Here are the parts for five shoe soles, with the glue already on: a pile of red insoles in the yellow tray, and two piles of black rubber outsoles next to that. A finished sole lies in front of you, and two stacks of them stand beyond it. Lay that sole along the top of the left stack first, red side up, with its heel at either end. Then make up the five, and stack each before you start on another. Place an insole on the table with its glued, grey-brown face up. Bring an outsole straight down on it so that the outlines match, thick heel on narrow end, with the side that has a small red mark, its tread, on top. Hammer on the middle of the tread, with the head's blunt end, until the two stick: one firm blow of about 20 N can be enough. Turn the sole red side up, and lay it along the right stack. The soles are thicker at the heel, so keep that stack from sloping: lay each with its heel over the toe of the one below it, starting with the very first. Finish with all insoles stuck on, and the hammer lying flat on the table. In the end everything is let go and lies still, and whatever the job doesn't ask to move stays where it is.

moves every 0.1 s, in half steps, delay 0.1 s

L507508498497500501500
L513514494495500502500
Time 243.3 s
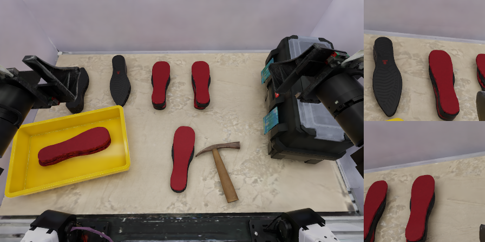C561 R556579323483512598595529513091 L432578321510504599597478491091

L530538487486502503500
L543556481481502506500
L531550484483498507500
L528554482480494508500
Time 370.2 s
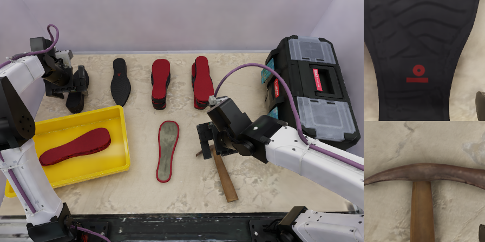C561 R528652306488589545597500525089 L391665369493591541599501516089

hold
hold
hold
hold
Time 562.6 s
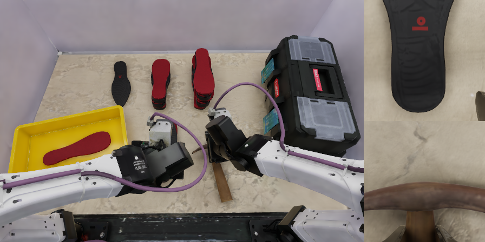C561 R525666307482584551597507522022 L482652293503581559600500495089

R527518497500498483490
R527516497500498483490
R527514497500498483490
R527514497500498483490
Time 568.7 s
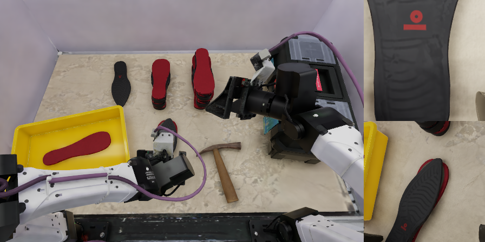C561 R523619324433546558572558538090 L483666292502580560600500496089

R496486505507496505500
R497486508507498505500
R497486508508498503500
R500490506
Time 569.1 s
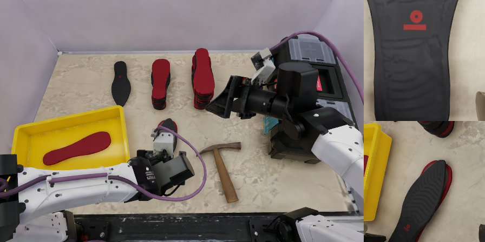C561 R523618324431544558571558540090 L483666292502580560600500496089

R501494504
R501496503
hold
hold
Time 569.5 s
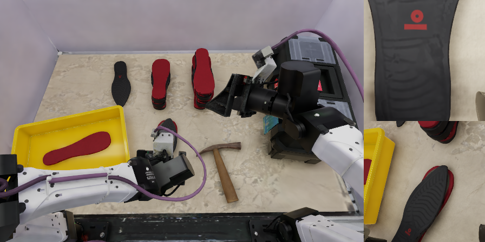C561 R523617325431542559570558541090 L483667292502580560600501496089

hold
hold
L503500499500500500460
L503500499501500498460
L501500498500500500460
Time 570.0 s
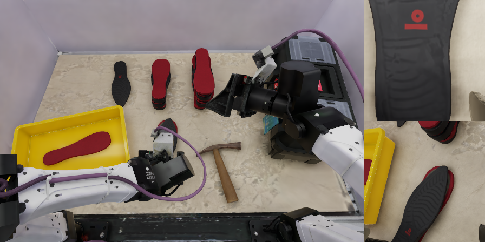C561 R523617325431542559570558541090 L483667292502580560600501496052

L502500501501500498460
L500500500500500500460
L500500500500500500460
L502500501501500498460
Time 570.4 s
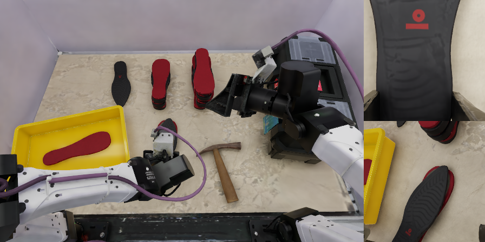C561 R523617325431542559570558541090 L483667292502580560600501496051

L500496500
L500492500
L502482501
L502472501
L501454503
L504438506
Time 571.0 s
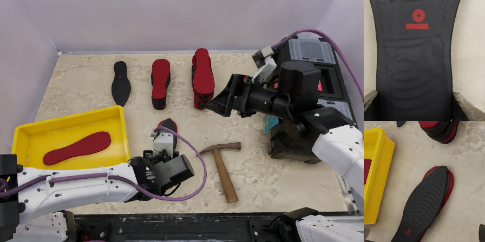C561 R523617325431542559570558542090 L482666292500581559600502496050

L513418517501500485490
L523406530502502475490
L531402545502504465490
L535402557503506461490
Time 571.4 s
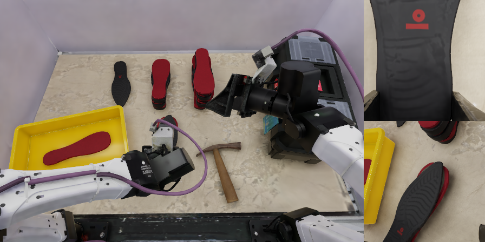C561 R523617325431542559570558542090 L484657294505581558600496497050

L536416549502508465490
L547414553504512459490
L554408556504514453490
L555408554506514453490
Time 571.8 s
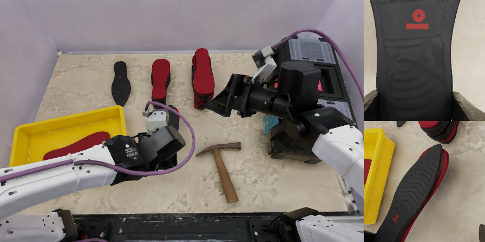C561 R523617325431542559570558542090 L485650300516582555599483497050

R495500507497502503500 L558396563509514446490
R490498516498504506500 L564390565512514438490
R492498516498504506500 L557402555513514447490
R480494537497510514500 L556396558514514443490
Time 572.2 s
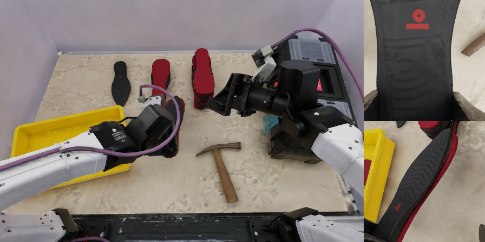C561 R523617326431543558570558541090 L488644308530579553594466497050

R472484560496518522500 L557390559516516438490
R459476583497524533500 L557382567516516431490
R452470591498526540500 L553378572517514430490
R458466574500522536500 L551388554518516438490
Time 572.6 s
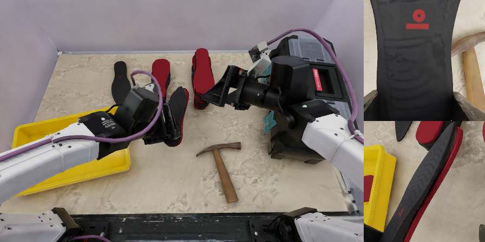C561 R519619335432540562568566532090 L491639316546572552585448498050

R462460571502524543500 L552388551519518437490
R460456569502526547500 L551390552517518434490
R462460563501528556500 L547392557516516427490
R465468555500526559500 L542400560514516424490
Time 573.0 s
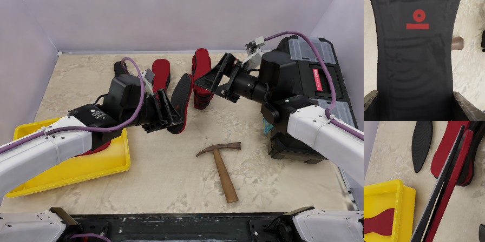C561 R514617344433530568558578523090 L494630323562559551571430494050

R476474536499526561500 L539412552514518424490
R486484521497522563500 L534418542514520426490
R494496498496520564500 L526424533514520426490
R503496486496518564500 L521422529516520425490
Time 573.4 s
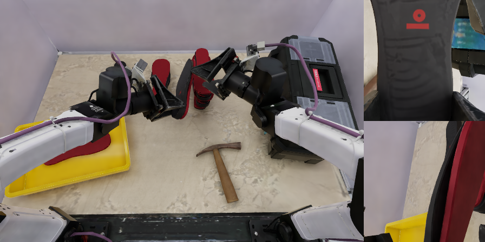C561 R511616349436515575539591516090 L496627331577540550548413496050

R506494472498514563500 L513424524518520426490
R508490467499512561500 L508424518520520426490
R496484471502510554500 L504422512523518432490
R484484473503508546500 L501420504525518437490
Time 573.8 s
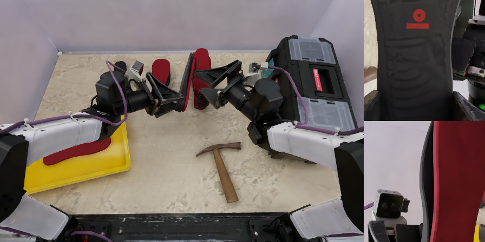C561 R512619346439502579517598510090 L497627337586519548522402499050

R470482483505506534500 L499420496527516450490
R465484490504504525500 L498424489528514463490
R470490495503504516500 L497430484527512473490
R482492498502504511500 L497442484525510479490
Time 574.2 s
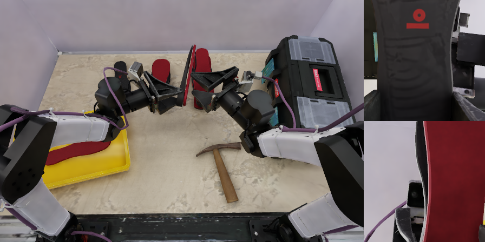C561 R506618344440495580507599511090 L497623338589502546505400496050

R484486503503504510500 L497456486520508486490
R484482503505504510500 L496466488517506489490
R480482503505504508500 L495472490515506493490
R478486501504502508500 L496476492513504494490
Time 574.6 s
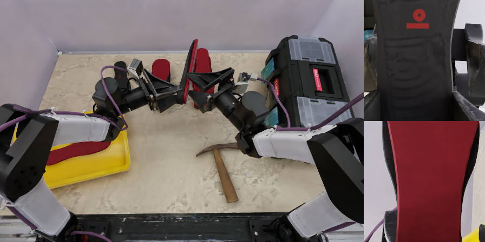C561 R504618345440494580506599511090 L497619337590496544500400492050

R483488500502502507500 L497482497510502495490
R487488502502502507500 L498488499507500498490
R487490502502502507500 L500494500
R489494500500502506500
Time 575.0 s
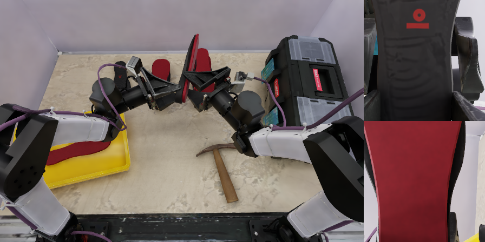C561 R502617345441493580505599512090 L497617337590492542497401487050

R492496499500502506500
R494494498500502506500
R496494499500502506500
R494494498
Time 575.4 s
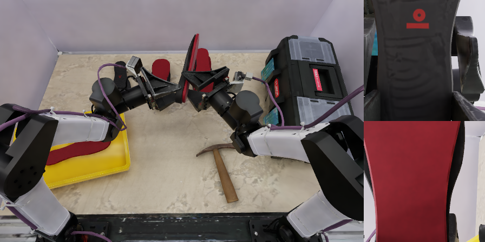C561 R501617346441493581505599512090 L497617337590492542497401487050

R494494498
R497494497
R499494497
R502492501
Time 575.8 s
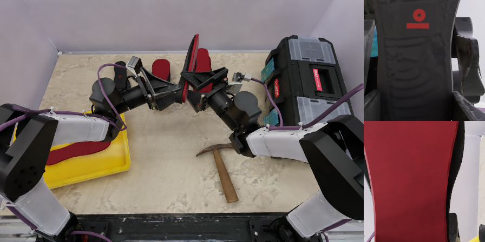C561 R501617345442493581503599511090 L497617337590492542498401487050

R501496498
hold
hold
R501504498
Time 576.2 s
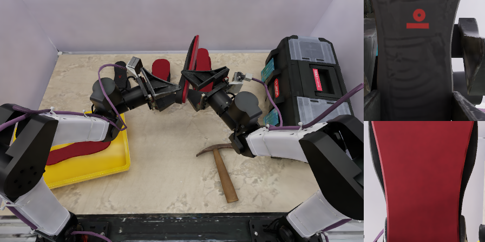C561 R501616345442491581502599512090 L497618337590493542498401488050

R500504500
R500504500
R500504500
R500504500
R500504500
R500504500
R500504500499500497460
R500504500499498497460
R500504500499498497460
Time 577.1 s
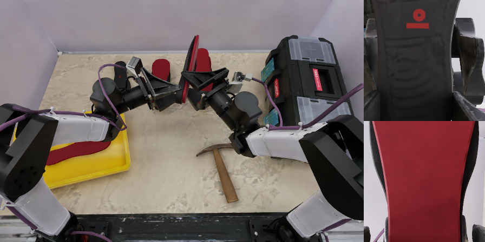C561 R501617346442492581503599512058 L497617336590493542498401487050

R501498498502500501460
R502498501502500501460
R502498501502500501460
L499500502500500500540
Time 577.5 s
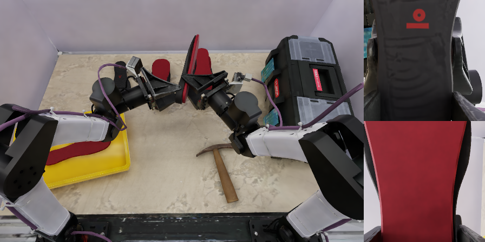C561 R501617346442492581503599512057 L497617336590493542498401487050

L499500502500500500540
L499500502500500500538
R501494498
R501490498 L499504502
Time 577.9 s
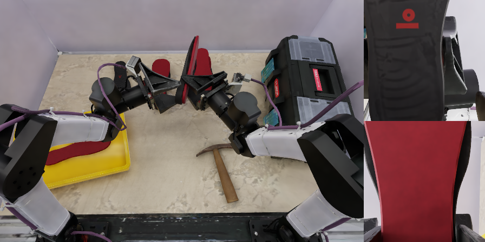C561 R501618346442493581503599511056 L497617336590492542498401486090

R501490498 L499504502
R501490498 L499504502
R503492497 L495504502
R506492496 L492504504
R512492496 L479504505
R517492493 L468504506
R528492493503500499490 L456504505
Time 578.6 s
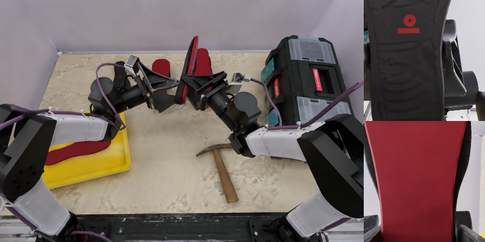C561 R501618345441493581503599511056 L495617338589492544498401486090

R534490493 L446504502499502502500
R535488498502500490490 L444510490503500510500
R532484501500498481490 L441514481505498517500
R524492509497496467490 L442522473509494527500
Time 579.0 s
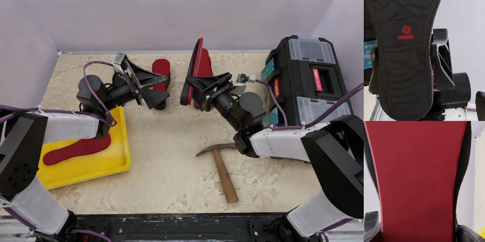C561 R505619346442496581506599510056 L485616341587493548501401484090

R519502518494496457490 L441534468511490536500
R513510528491496448490 L439550468510486544500
R511512534491494443490 L439562468508484550500
R514516533488494438490 L438570471507480551500
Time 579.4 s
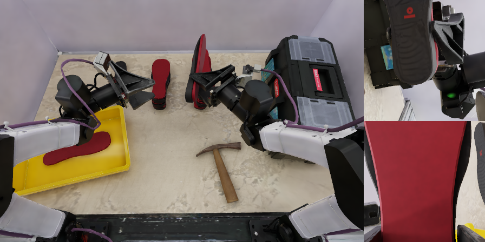C561 R508619350441509580525597507056 L475615336584500555518405473090

R517520530487494436490 L435576473504478553500
R520524526485494435490 L433580474504478554500
R522526523485494435490 L430582475502478554500
R525530524485496435490 L430580475499482555500
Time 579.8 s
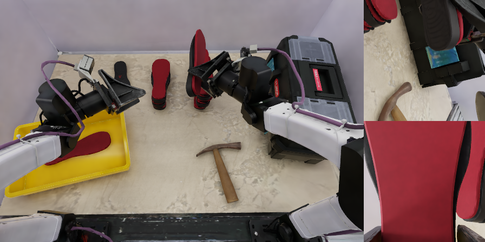C561 R509619355443528577549587505056 L466618333575512565542416467090

R528540527483498434490 L429584472496486558500
R532552529480500431490 L428584470494492559500
R533558527478500431490 L427584467488496562500
R534554523478500431490 L427580465488498562500
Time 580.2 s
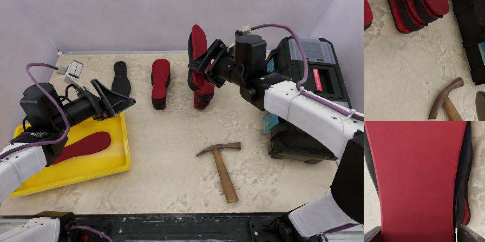C561 R511621361452545575571571503056 L455624330564528571565432467090

R535546521480498431490 L429570466488500562500
R532542518480498431490 L431558467490502562500
R531540513481496429490 L429552466491504561500
R532538512481496429490 L427552465489506560500
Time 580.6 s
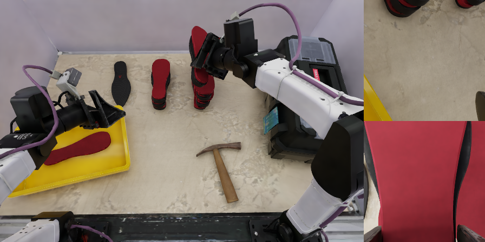C561 R513624368466561572587549500056 L444631326552545572583454469090

R535538510479498429490 L426554465487510559500
R537540509478498431490 L426552463484516556500
R540544506479498433490 L428548463480522555500
R541550498481500440490 L429546462479526552500
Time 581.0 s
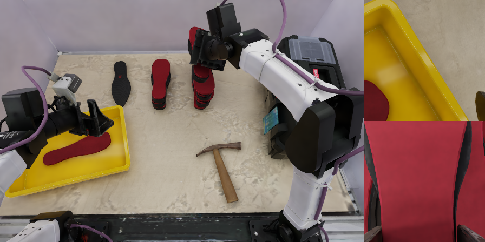C561 R514628374482571568597524500056 L433636323540559570592477467090

R539552491481500446490 L431550460475530551500
R534544487485500459490 L433558457470532549500
R526532486490500469490 L433558455468532548500
R523518485493502478490 L435554455468534548500
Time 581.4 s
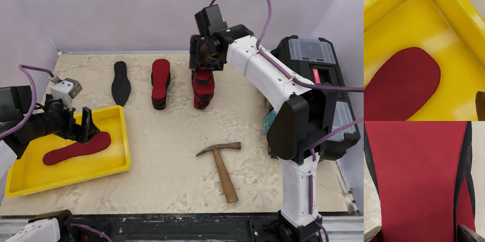C561 R517635375494577563600507501056 L422640319531573561590498457090

R518506485495502483490 L436550454469534546500
R516506486495502485490 L435548455469538540500
R514506486494502487490 L433548455466540535500
R512506485494502487490 L433548455465546528500
